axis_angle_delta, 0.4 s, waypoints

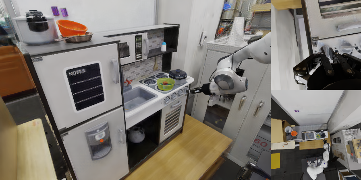R 663 -423 -55, 89 5 -46, 3 99 17, 21. Camera 221 457 469, 67 -57 -48, -66 -75 -3

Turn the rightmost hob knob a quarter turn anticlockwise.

position: -2.6 -0.3 1.4; rotation: -0.82 -0.48 0.31 0.2; gripper: 8.0
